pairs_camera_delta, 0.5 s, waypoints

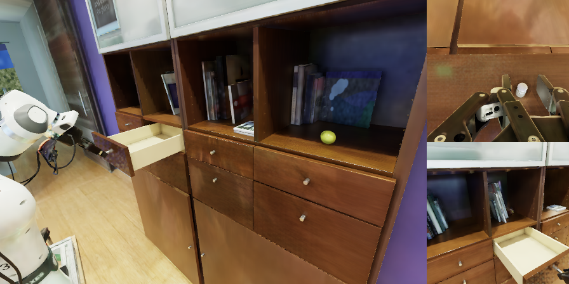R -461 48 861, 48 53 70, -72 -21 66, 36. Camera 252, -7 -93 -36

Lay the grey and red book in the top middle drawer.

position x=-7 y=-18 z=-17 rotation rx=-0.3 ry=-0.3 rz=-0.7 grip=+1
